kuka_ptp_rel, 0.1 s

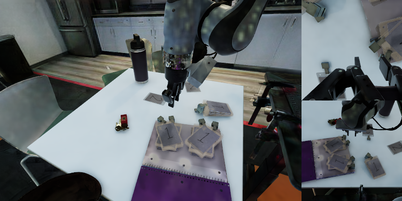R joints -9 33 18 -126 -44 156 56, 532 105 110, 6 -10 -99, 20 98 -8, 36. Camera 403 541 467, 37 -70 -61, -91 -42 -7

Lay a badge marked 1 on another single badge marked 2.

PTP_REL {A1 0.79, A2 1.85, A3 -0.18, A4 2.30, A5 0.26, A6 -0.60, A7 0.94}
